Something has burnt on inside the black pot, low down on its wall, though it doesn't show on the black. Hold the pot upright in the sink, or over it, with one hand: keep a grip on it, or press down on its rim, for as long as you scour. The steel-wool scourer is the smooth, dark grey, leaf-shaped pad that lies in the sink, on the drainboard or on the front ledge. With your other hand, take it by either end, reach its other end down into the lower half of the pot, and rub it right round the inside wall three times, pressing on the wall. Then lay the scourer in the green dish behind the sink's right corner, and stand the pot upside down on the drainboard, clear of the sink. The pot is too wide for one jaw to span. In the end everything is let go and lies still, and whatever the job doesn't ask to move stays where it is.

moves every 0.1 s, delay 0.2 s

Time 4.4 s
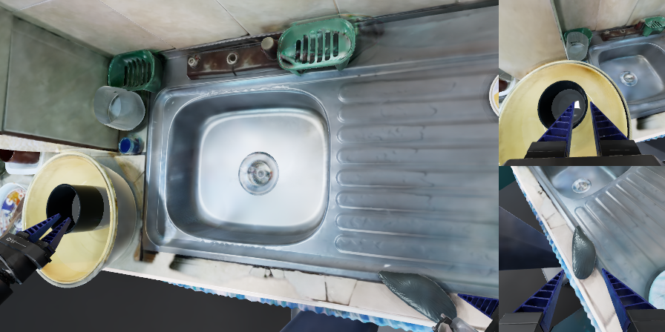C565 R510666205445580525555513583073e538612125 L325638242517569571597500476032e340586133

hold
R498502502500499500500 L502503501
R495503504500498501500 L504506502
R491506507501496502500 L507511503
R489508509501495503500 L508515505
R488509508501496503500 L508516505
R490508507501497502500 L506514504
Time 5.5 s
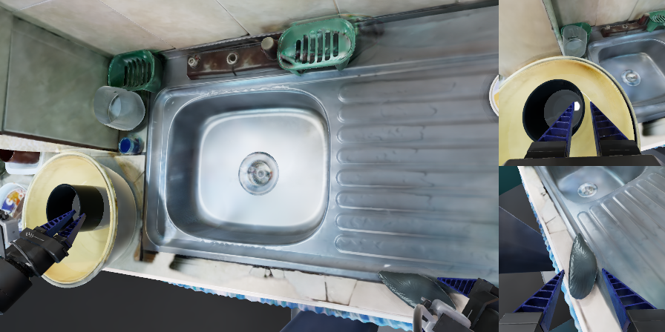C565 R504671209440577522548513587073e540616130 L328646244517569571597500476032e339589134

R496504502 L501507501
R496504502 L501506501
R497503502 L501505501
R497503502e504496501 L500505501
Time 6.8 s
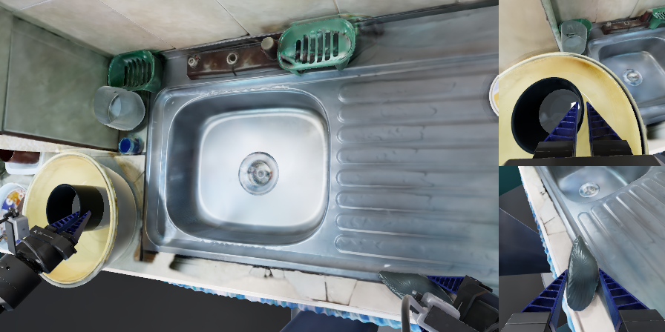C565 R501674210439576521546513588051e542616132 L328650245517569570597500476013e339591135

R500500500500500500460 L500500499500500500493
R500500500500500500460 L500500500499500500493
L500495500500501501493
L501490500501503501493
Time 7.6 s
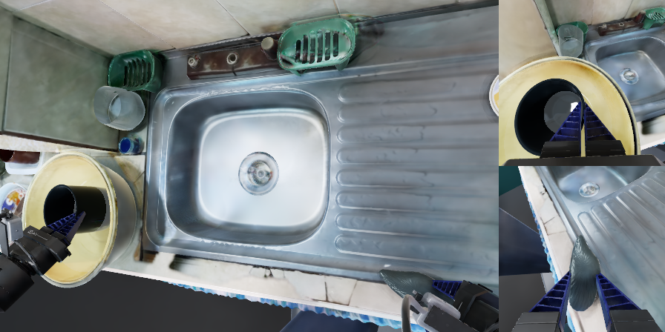C565 R502674210439576521546513588043e542616132 L329645245520569570596502471007e338589135

Re507492500 L505462511503507505493
L510464512504508504493
L514465514504508503493
L514470512504507502493
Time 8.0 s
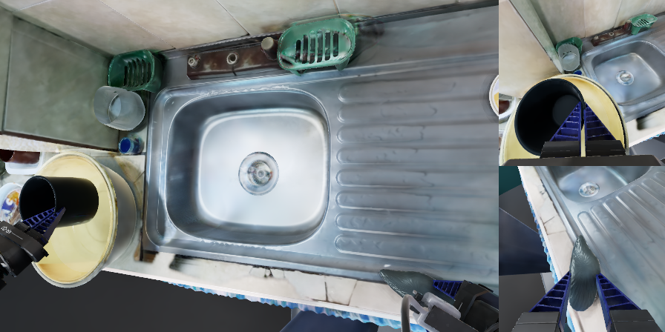C565 R502674211439576521546513588043e543614132 L332631248523568570592508462007e336587137

L521475512505508500493
L528480512505509498493
Re506493500 L528484512505508498493
Re507492500 L529489510505507497493
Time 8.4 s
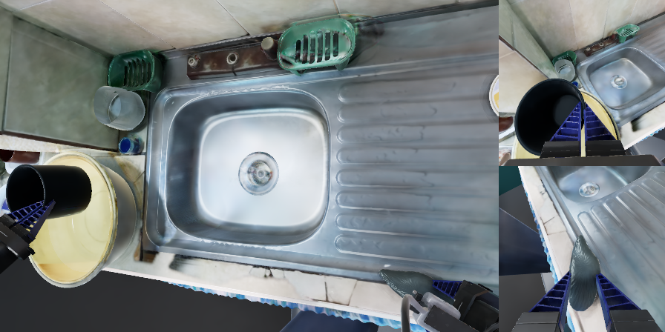C565 R502674211439576521546513588043e544614132 L339621251530564570588510453007e334586140

L534493510505508496493
L538495510505508495493
L524496507503505497493
L524498506503505497493
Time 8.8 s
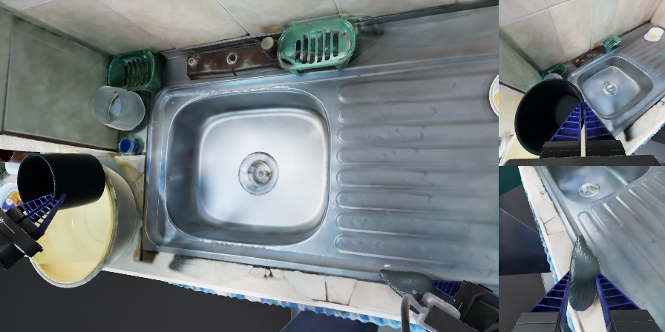C565 R502674210439576521546513588043e545612132 L352617255541559570583508444007e333589143

L531499508504507496493
L539499509504509495493
Re506493501 L523498506503505497493
Re506492501 L522503505503505498493
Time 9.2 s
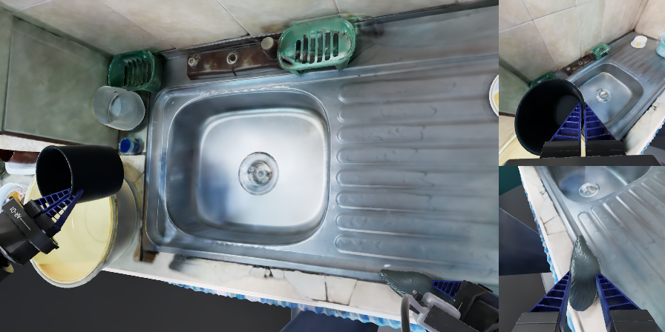C565 R502674210439576521546513588043e545612132 L364618257550554568578506438007e332592145

L528509507503506498493
L534511507502507497493
R500498501 L531515506501507498493
R500496502 L529520505501506499493
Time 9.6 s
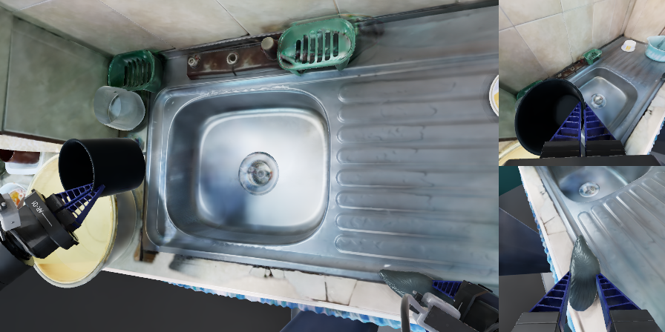C565 R502674210439576521546513588043e547611132 L374621258557550565573505432007e331595149

R500494503 L529522505501506500493
R500496503 L519512504501504500493
R501493507502500500490 L518512504500504500493
R501489511e509494506 L522519505500505500493
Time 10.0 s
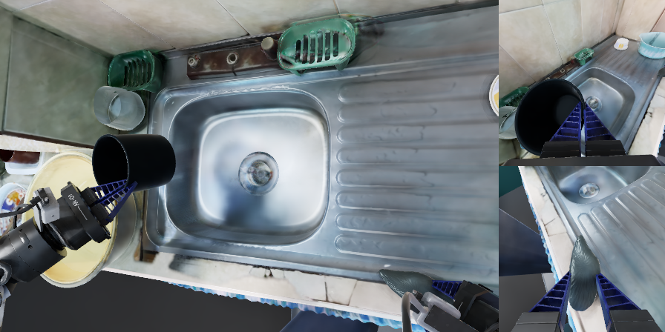C565 R501673211438576521546514587043e547610133 L385629260563549560567504426007e329597153

R501487513502500501490e511494508 L528523504500506499493e498513518
R500491509 L518514504501504499493e500512512
R500489514502501501490 L518512505501504499493
R498484521503502502490 L521519506501505500493
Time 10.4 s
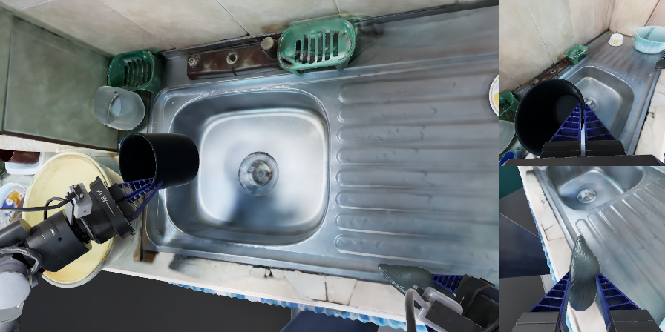C565 R501669214438575522546513588043e550609135 L393638260567550555562504422007e328599159

R498482525504502502490 L527523505500506500493
R499489516503501501490 L517514504500503500493
R496488518504501501490 L518513504500503500493
R492484525504502502490 L522519505501505500493e505519518
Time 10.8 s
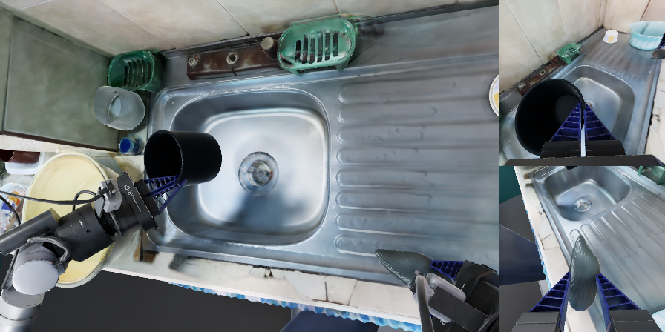C565 R501664220436573525548512587043e552611139 L401645262570550551557504418007e328603165

R489481529505502503490 L527522505500506499493e508524520
R493488518503501502490 L518513505500503499493
R491489519503501502490 L518512505500503500493
R487486525503502503490 L523518506500504500493
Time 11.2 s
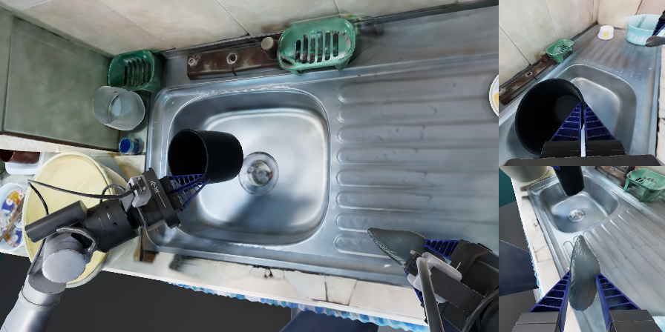C565 R498658230435569531550508586043e555613146 L410654262573551546552503415007e330610172

R484482530505502503490 L528522506500505500493
R491489518503501501490 L517512504501503500493
R490489518503501501490 L518509504500502501493
R486486525504502502490 L523514507499502502493
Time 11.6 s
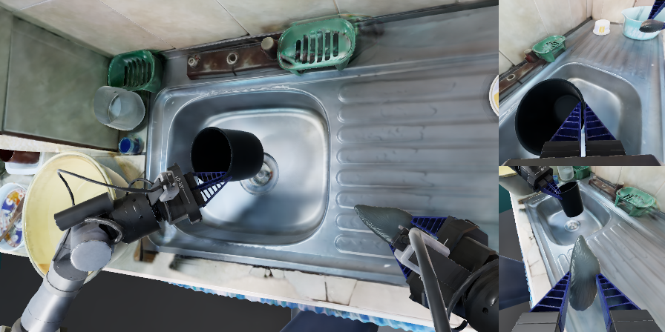C565 R494652239434566536553506585043e556615154 L418662264575552541547503412007e333616178

R483482530505502503490 L530516506498503502493
R490489518503501502490 L518508505
R491489518503501502490 L519506505499500502493
R488486524503502502490 L523510507497499504493
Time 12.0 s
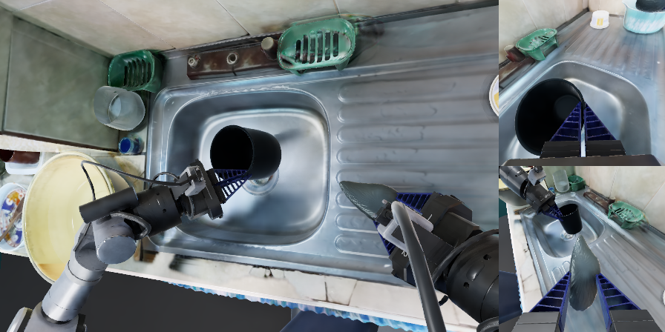C565 R489647248433562541555504584043e557618163 L426669265574556538545502410007e338622184

R484482530505502503490 L531510505497500504493
R490489518503500502490 L519504505
R490489518503501502490 L518504504499501502493
R487486524504502502490 L520509507498500504493
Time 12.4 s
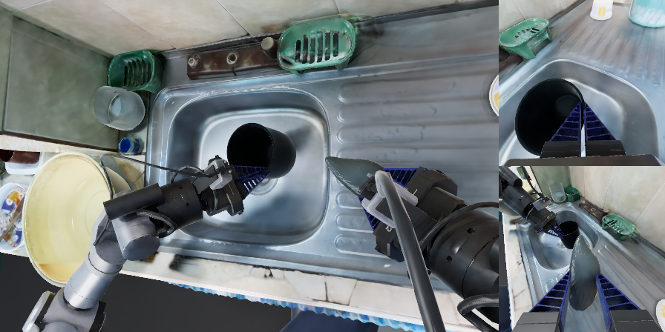C565 R484642258432558545557502582043e557619172 L435674266570561536545501411007e344628191

R483481529505502503490 L526509506497499504493
R490488518503501502490 L516503504
R490489518503501502490 L512502503500500501493
R488486524503502502490 L511506505500500502493
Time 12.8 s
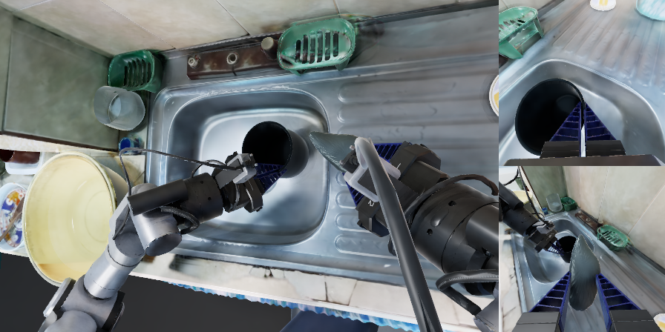C565 R479636266431554549558500581043e556621181 L442678267566567534546500411007e351632196

R486483526504502503490 L514507504499500502493
R490489518503501502490e492504517 L509503504
R492492514502501502490 L505501502
R493492514 L503501502
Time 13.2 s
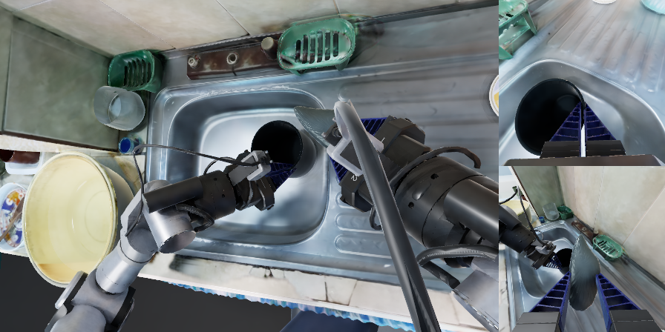C565 R475631275431549553560499580043e553622189 L446682268564569533546500411007e356634199

R494492513502501501490 L503501502
R495493511 L502501501
R495494509502501501490 L501502501
R497496507 L501502501
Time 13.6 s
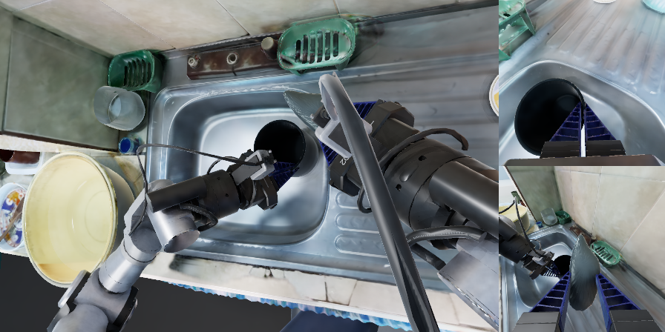C565 R472628280431547555561498579043e551622194 L447682268564569534547500411007e357635199

R498497505
R498497506501501501490 L501502500
R498497506 L500502500
R498497505 L500503500
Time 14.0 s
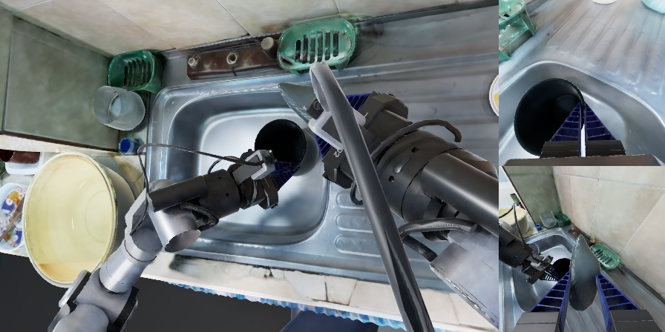C565 R471627282431546556562497579043e550622196 L447683269564569534546501411007e357635199

R499496506 L500503500
R499498504 L500502499
R500499502 L499502499
L499502499
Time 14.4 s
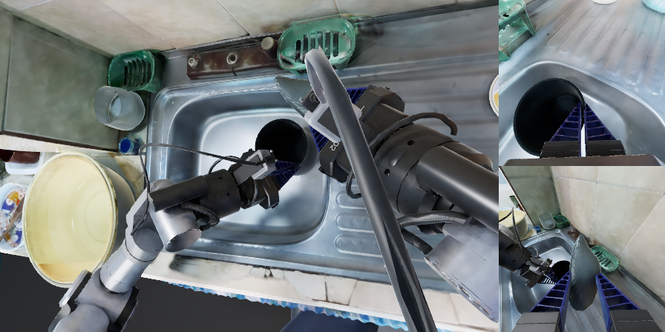C565 R470625284431545557562497578043e549622198 L447683269564569534546501411007e357635199

L499502499
hold
hold
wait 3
L499501500499500500540
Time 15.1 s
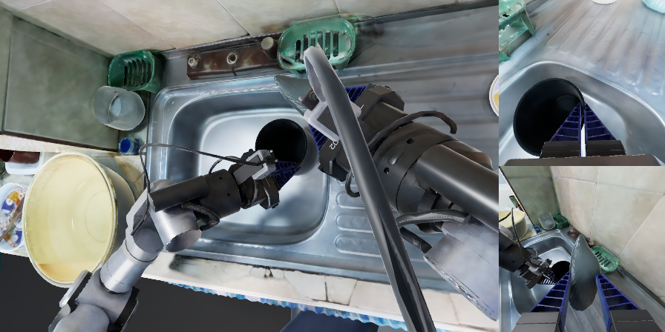C565 R470625285431545557562497578043e549622198 L447683269564569534546501411007e357635199

L499501500499500500540
L500499501500500500535
L501497501501500500516
L501498501
L502498500
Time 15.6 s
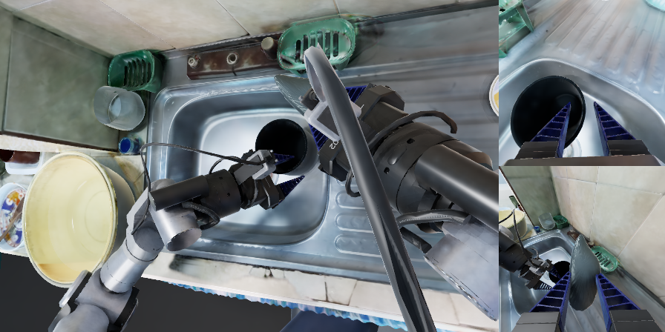C565 R470625285431545557562497578043e549622198 L447684268564569534547500412049e357635199

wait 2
L500492500
L499486499
L495474500498501498500
L493466498495502495500
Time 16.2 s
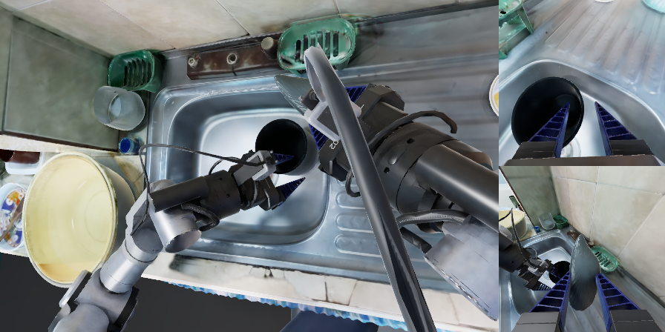C565 R470625285431545557562497578043e549622198 L447682268564569533547500411051e356635199

L493470502497501496500
L494472505496502495500
L495467507493503492500
L492464513493503492500
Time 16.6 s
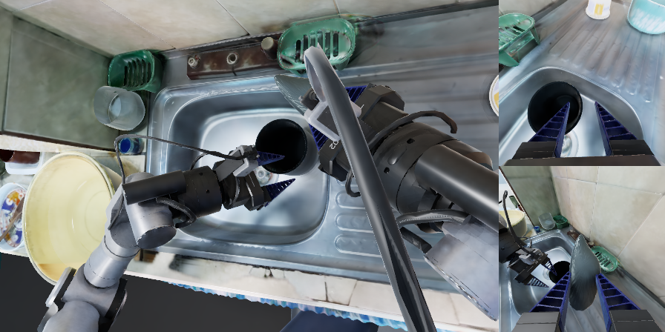C565 R470625285431545557562497578043e549622198 L446671266569567526544490411051e353631203

L494466515492503493500
L495466517492502493500
L495465518492502493500
L496479512496501496500
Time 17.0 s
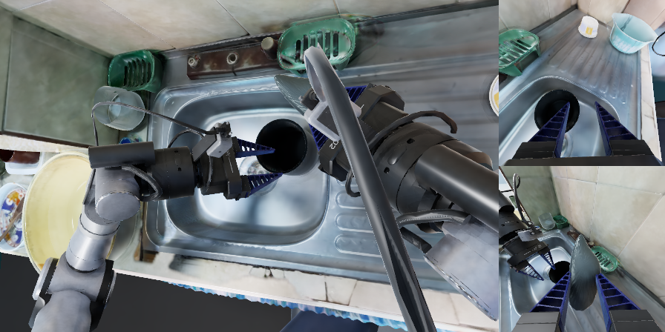C565 R470625285431545557562497578043e549622198 L445657269578561514536474411051e351625210

L496478513496501495500
L497471512492503493500
L497464518492502492500
L498478512496501495500
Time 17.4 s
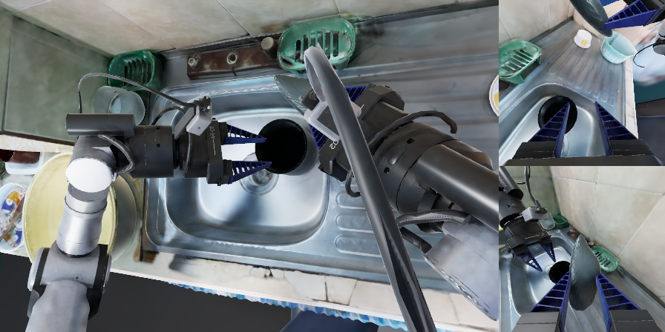C565 R470625285431545557562497578043e549622198 L444646273583556505530462413051e353621217

L498481510496501496500
L499477509494502494500
L499482509477490496500
L499495505458478500500
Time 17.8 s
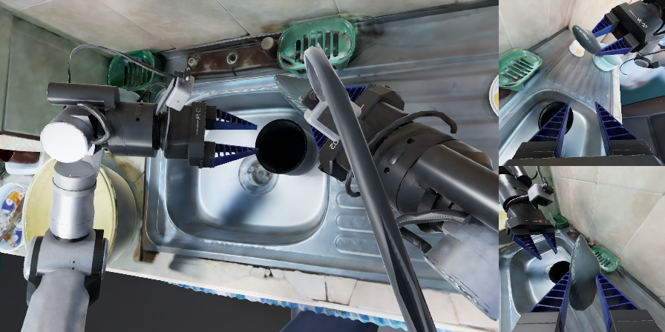C565 R470625285431545557562497578043e549622198 L443636277587549497524452416051e356617223

L499501501453475501500e503500502
L499501501453475501500e502502500
L499501501453475501500
L499502501453475501500
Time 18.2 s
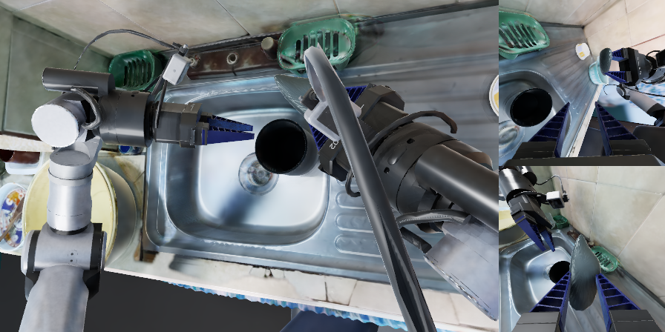C565 R470625285431545557562497578043e549622198 L443633279588547496543416467051e357615226

L499501502453475501500
L498502501452475501500
L498502501453474502500
L498502500453474502500
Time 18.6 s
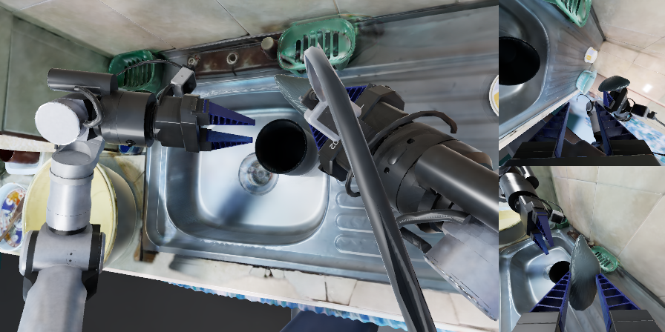C565 R470625285431545557562497578043e549622198 L443633278589546496543422546051e356615226

L499501499453475501500e495502495
L499502500453475501500e496502495
L500500500454475500500
L499501500453475501500
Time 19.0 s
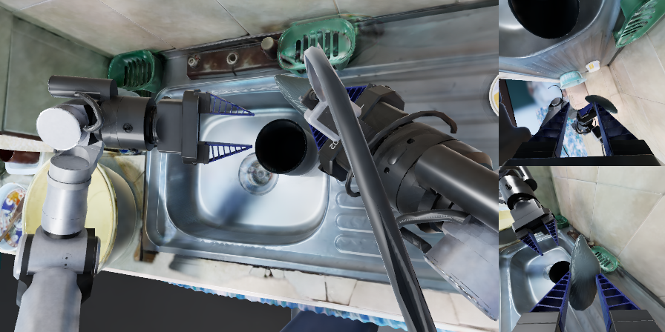C565 R470625285431545557562497578043e549622198 L443633278588547496516479596051e353614224

L499503499453476501500
L499501500454476501500
L499501499453475501500
L500501499453475502500
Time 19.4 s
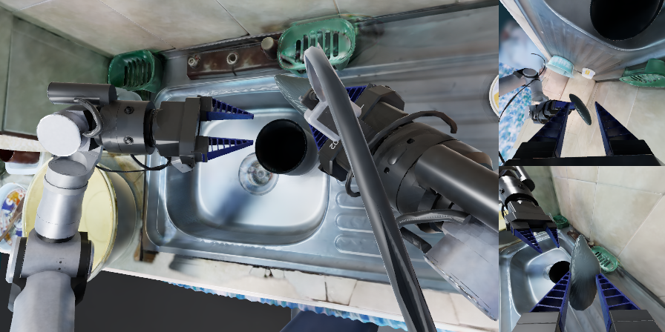C565 R470625285431545557562497578043e549622198 L443633278589546496479548585051e350612223

R500501498 L504496502472488501500
R501502496500499501490 L507490505492500500500
R501503493 L512482511493503500500
R502503493500498501490 L515477513491504500500
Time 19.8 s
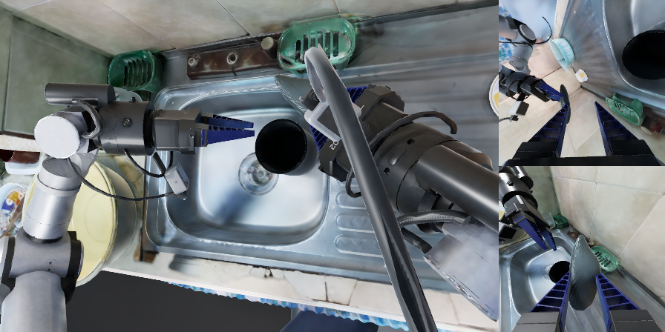C565 R470626284431545556562497578043e549622198 L444632278588546494461581543051e349608224

R502501494 L512480512494504500500
R503501496500499501490 L509485510495503500500
R502501496 L509487509494502500500
R501501496500499501490 L509487509495502500500
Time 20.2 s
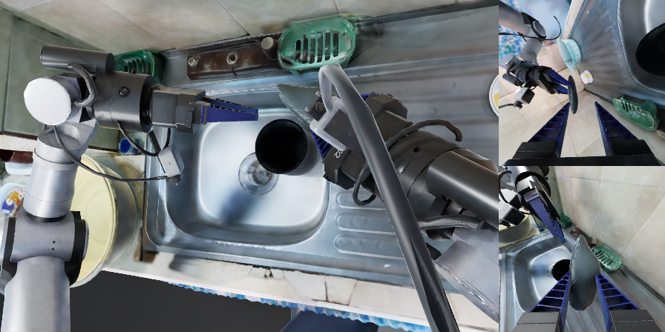C565 R470627282429544555560498580043e550623195 L449624282588545484463585537051e357603233

R500500497 L506490507496502500500
R501501498500499500490 L505492505497501500500
R501500498 L504495504498501500500
R502500498 L503495503
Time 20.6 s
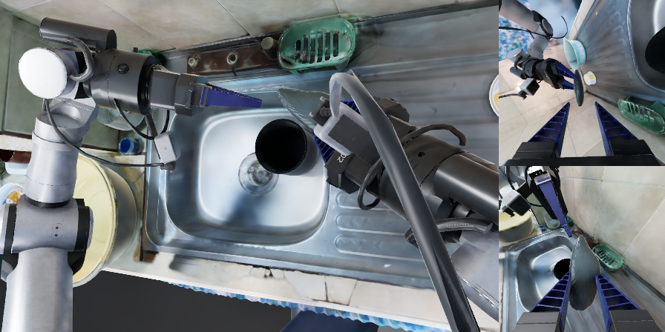C565 R471627280428543554559499581043e550623193 L452619284587544478464587532051e364599238

R501501498500499501490 L503495503498501500500
R500501498 L503495503
R501500499 L503496503498501500500
R501500498 L503496503
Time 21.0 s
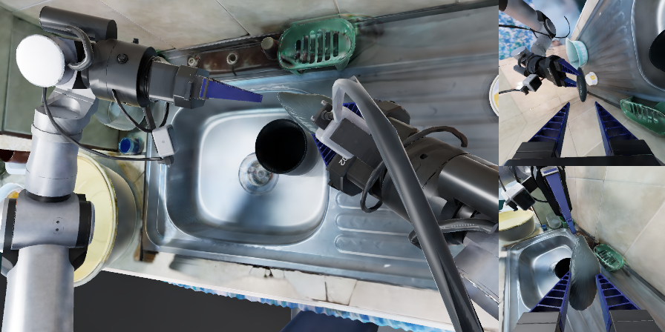C565 R471628280427543553558499581043e550623193 L453617285587543476464588531051e367597240

L503497503
L501499501
hold
hold
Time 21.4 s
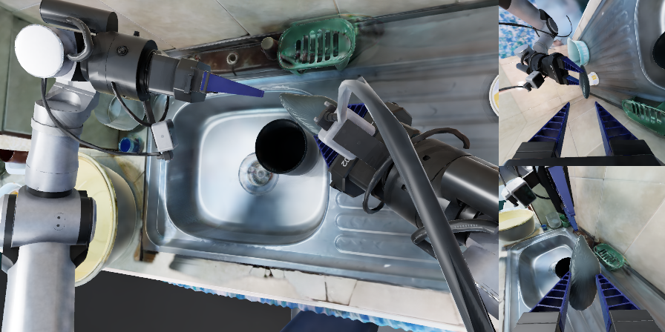C565 R471628279427543553558500581043e551623192 L455616286587543475465589529051e370596242

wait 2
L501503500500501499500
L502505500501502497500
L508509499502502496500
L512511498502502496500
L516511497502502496500
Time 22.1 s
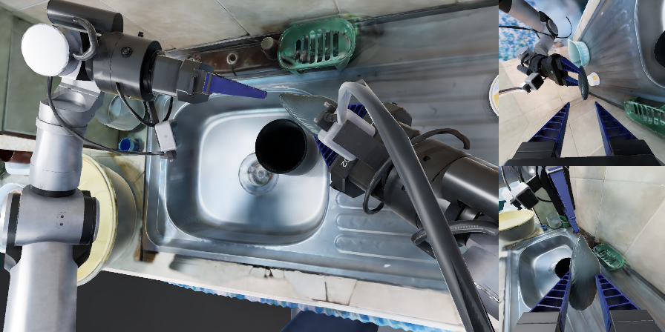C565 R471628279427543553558500581043e551624192 L456617286587541473468589532051e372597242

L515510498501501497500
L513508497
L508506499500500499500
L508504498
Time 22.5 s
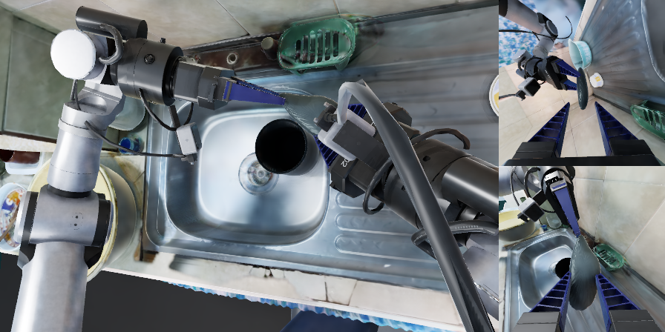C565 R471628279427543553558500581043e551624192 L461621285588538472473590534051e375600242

L507504498
L507504498
L507504498
L507503498
